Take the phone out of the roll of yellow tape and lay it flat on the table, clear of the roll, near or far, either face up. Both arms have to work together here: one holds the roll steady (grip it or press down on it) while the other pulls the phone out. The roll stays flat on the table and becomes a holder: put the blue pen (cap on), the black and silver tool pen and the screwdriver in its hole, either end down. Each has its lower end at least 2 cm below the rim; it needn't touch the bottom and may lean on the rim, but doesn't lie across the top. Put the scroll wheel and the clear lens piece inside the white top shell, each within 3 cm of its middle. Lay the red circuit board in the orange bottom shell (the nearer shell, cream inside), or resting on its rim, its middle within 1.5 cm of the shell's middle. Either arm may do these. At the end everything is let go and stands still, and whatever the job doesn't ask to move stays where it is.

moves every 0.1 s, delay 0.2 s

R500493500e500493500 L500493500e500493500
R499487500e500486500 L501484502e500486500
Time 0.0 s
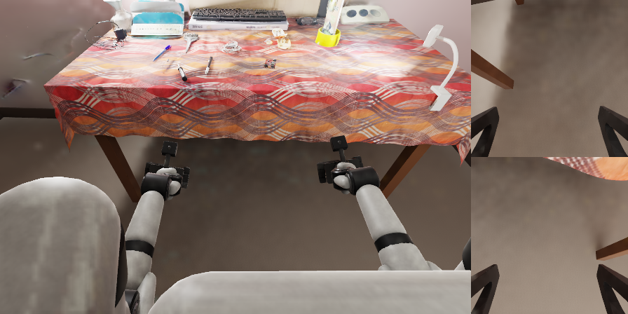C546 R588655386513566574597478503089e578602268 L445657382488566574598520499089e457603265

R499481500e500480500 L502478502e500480500
R499478500e500478500 L502476501e500478500
R499478500e500477500 L501476501e500477500
R499477500e500477500 L501476501e500477500
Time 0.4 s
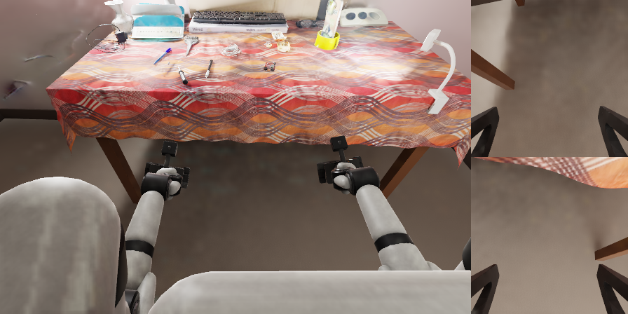C546 R586651386513566574597478502089e575599268 L443654383488566574598520498089e454600266

R499477500e500477500 L501475501e500477500
R499478500e500477500 L501476501e500477500
R499477500e500477500 L501475501e500477500
R499478500e500477500 L502476501e500477500
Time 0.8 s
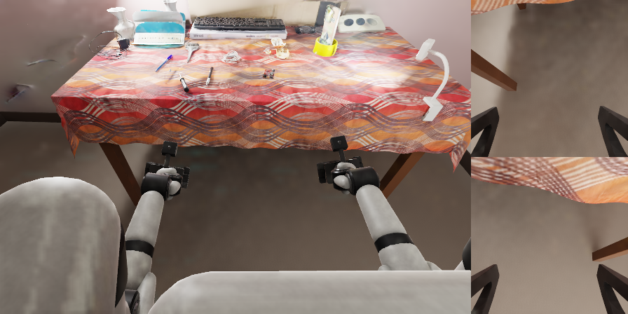C546 R587654385513566574597478503089e576602267 L444656382488566574598520498089e454603264

R499478500e500477500 L502475501e500477500
R499478500e500477500 L501476501e500477500
R499478500e500477500 L501475501e500477500
R499477500e500477500 L501475501e500477500
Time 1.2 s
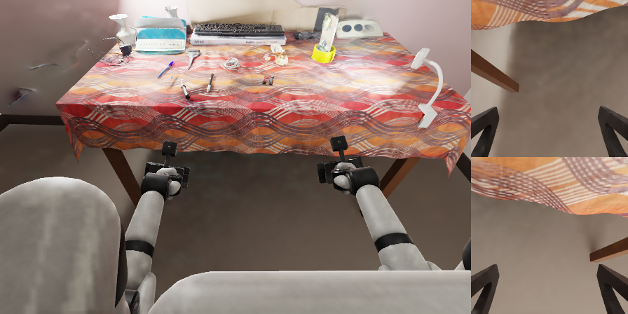C546 R586653384513566574597478502089e576602266 L443656381488566574598520498089e454603264

R499477500e500477500 L501475501e500477500
R499477500e500477500 L501476501e500477500
R499478500e500477500 L501475501e500477500
R499478500e500477500 L501476501e500477500
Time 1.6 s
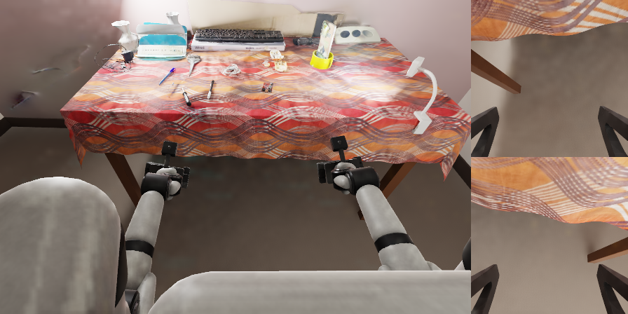C547 R584655384513566574597478502089e573603266 L441658380488566574598520498089e452605263

R499477500e500477500 L501476501e500477500
R499477500e500477500 L501476501e500477500
R499477500e500477500 L501475501e500477500
R500478500e500477500 L501476501e500477500
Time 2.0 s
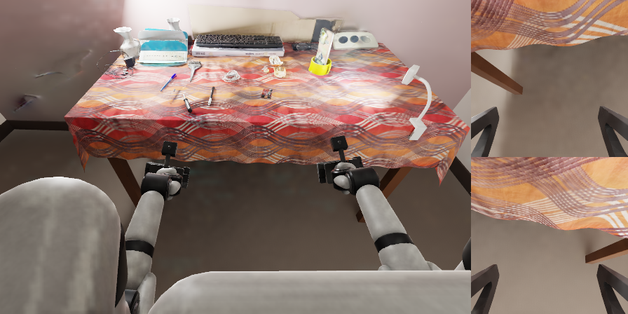C545 R588651385515566574597478501089e575599268 L445654385490566574598520496089e453600268

R499478500e500477500 L501476501e500477500
R499477500e500477500 L501476501e500477500
R500477500e500477500 L501476501e500477500
R500477500e500477500 L501476501e500477500
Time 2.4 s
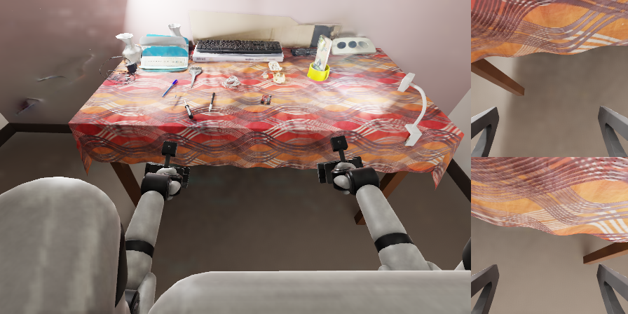C546 R588653387512566575597478504089e579601269 L445655381487566574598520500089e458602264

R499478500e500477500 L501476501e500478500
R499478500e500477500 L501476501e500478500
R500478500e500477500 L501476501e500478500
R500477500e500477500 L501477500e500477500
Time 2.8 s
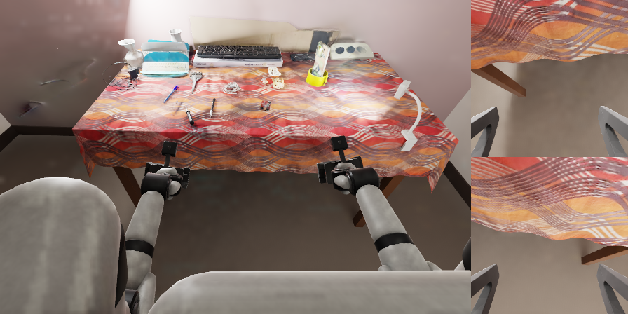C546 R584652384513566574597478503089e573600266 L441655381488566574598520498089e451601264

R500477500e500477500 L501477500e500477500
R500477500e500477500 L501476500e500477500
R500478500e500477500 L501476501e500477500
R499477500e500477500 L500476501e500477500
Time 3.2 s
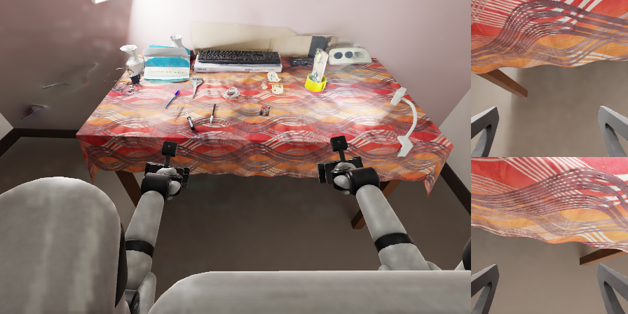C546 R586653386513566574597478503089e577602268 L443656382487566574598520499089e455603265

R499477500e500477500 L500476500e500477500
R500477500e500477500 L501477500e500477500
R500477500e500477500 L501477500e500477500
R499478500e500477500 L500476501e500478500
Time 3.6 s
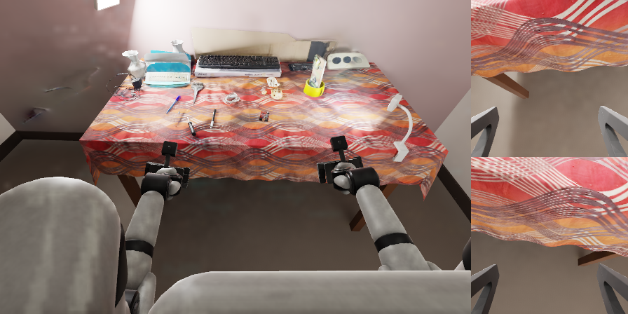C546 R586650387513566574597478502089e575599269 L443653384488566574598520498089e453600267

R499478500e500477500 L500477501e500478500
R500477500e500477500 L501477500e500477500
R500477500e500477500 L501477500e500477500
R500482500e500482500 L500481500e500482500
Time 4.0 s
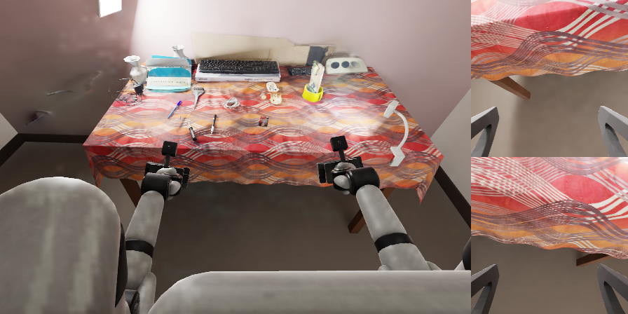C546 R586651385513566574597478503089e576600267 L443654382488566574598520498089e454601265

R500489500e500489500 L500488501e500489500
R500495500e500495500 L500494501e500495500
R500498500e500496500 L500497500e500496500
R500498500e500497500 Le500497500
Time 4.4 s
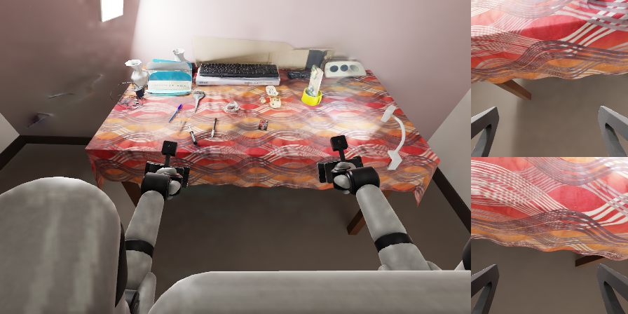C546 R588653382513565574597478503089e578602263 L445656378488566574598520498089e456603261

Re500497500 L500498500e500497500
L501498500
R500498500 L501498500
L501498500
L500498500
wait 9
R499490492500490502500 L512493495500506499500
R498480485499479504500 L524488491500512498500
R502477477498473504500 L539482485499520496500
R505479474498473503500 L547482478498524496500
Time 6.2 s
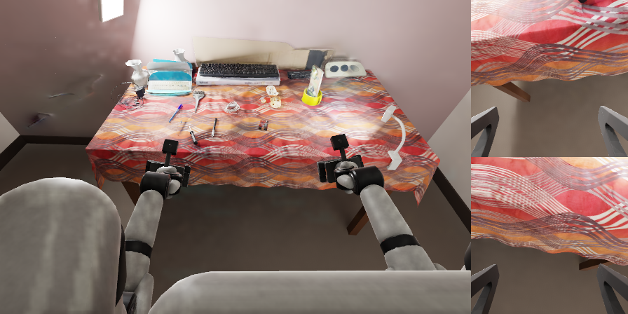C546 R585649380499565576597482517089e584600259 L450652378495565576598519491089e453603258

R503478474499472504500 L552477477499527496500
R500476475498471505500 L552476476499527496500
R501476475498471504500 L552476476498528496500
R501475475499471504500 L553476476498528496500
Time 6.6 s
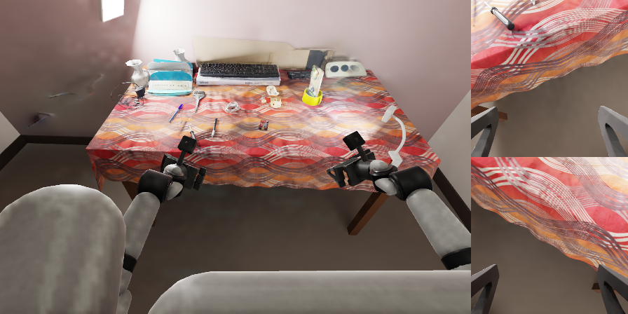C546 R586639370465566567584489554089e601592251 L471643370526565571589512456089e444600253

R499476475499471504500 L553475478499528496500
R501477475498472504500 L552469481501528496500
R503477475498472505500 L553468482501528495500
R504475476499472505500 L553468481501528495500
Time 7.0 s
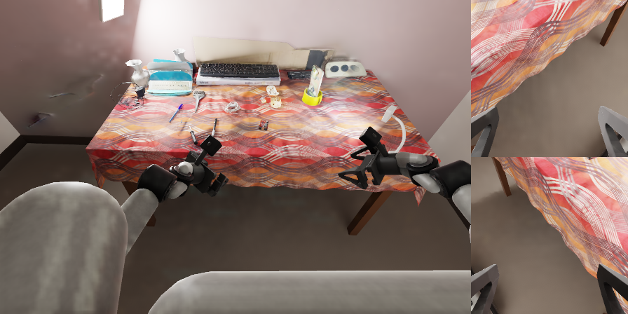C546 R584629360437563545555495583089e611583249 L494634360555565552566505425089e436594254

R504472479500473504500 L552468482501527495500
R504472481500474504500 L551468482501527496500
R503482490500485502500 L542473487501522496500
R501494497500495501500 L534478491501518497500
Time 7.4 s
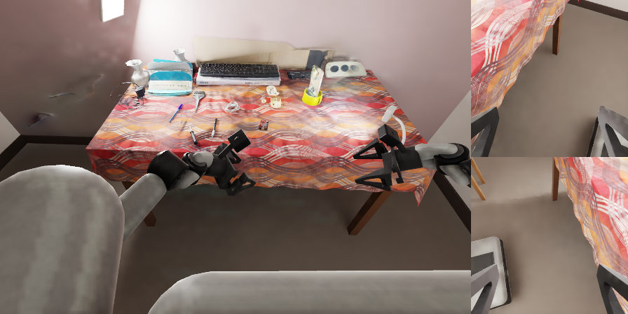C546 R585619350420558516519499598089e615576251 L516623350576560525532499405089e433588261

Re504491502 L518489497501510499500
Re504491501 L507495501501503500500
R503499501 L499499504
R504496504 L499500503
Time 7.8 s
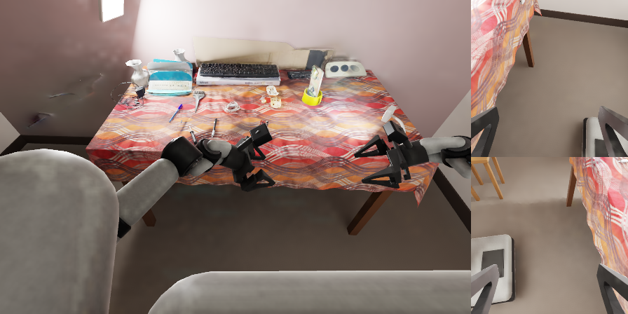C546 R584619348419557511514501599089e616574253 L525618347581558513516499401089e435586267

R502498502 L499500502
L499500503
L499499502
hold
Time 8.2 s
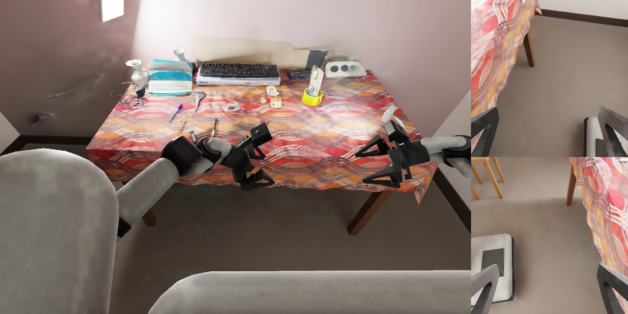C546 R585618349419557512514500599089e616573254 L524618348580558513517499401089e435586267

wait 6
B504498501
B509496502
B513494502
B516492502
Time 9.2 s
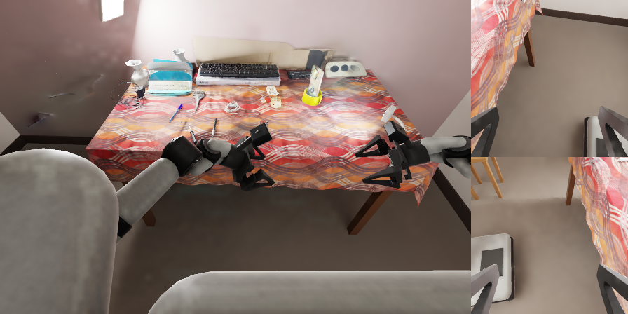C546 R585618350419558512515500599089e617573254 L524619348580558513517499401089e435586268

B517491502
B518491502
B518491502
B518492502
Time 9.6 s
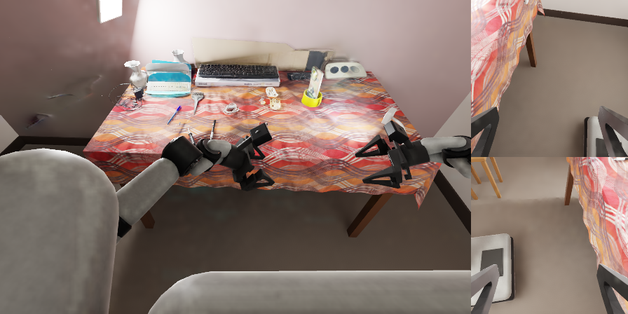C546 R583618355419558513515500599089e614572260 L523618354580558513516499401089e433585275

B517492502
B517492502
B517492502
B517491502
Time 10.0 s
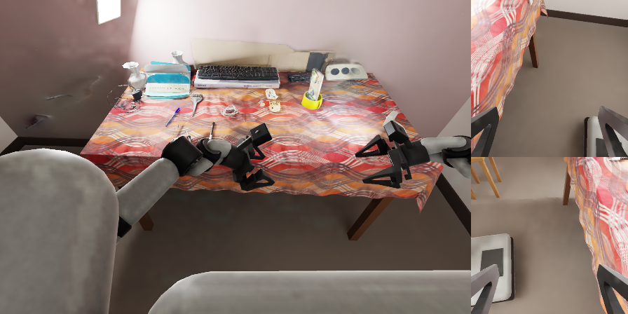C546 R584618356419557512514500599089e616572260 L523618354580558514517499401089e434585273

B517491502
B518491503
B518492503
B518492502
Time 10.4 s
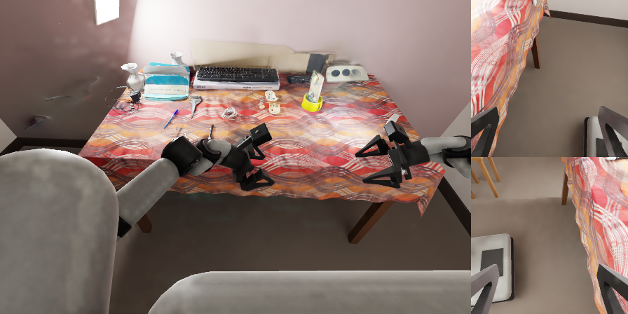C546 R583620359419557511513500599089e615575264 L522620356580558514518499402089e434588275

B517492502
B517492502
B517491502
B517491502
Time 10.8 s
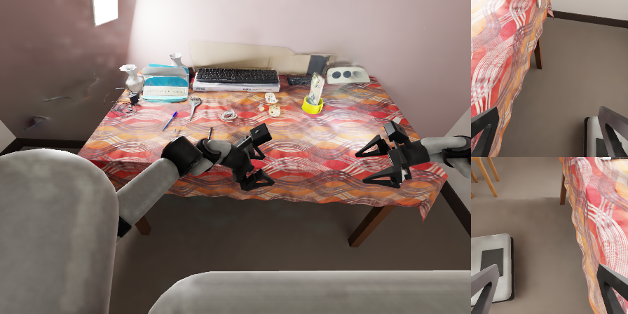C547 R584618352419557513515500599089e615573257 L523618351580558513516499401089e433586272

B517491503
B518491503
B518492503
B518492502
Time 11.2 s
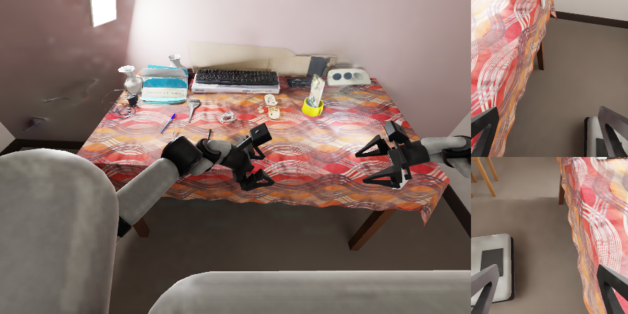C546 R582618355419557512514500599089e615573259 L522618353580558514517499402089e433586272

B517492502
B517492502
B517491502
B517491502
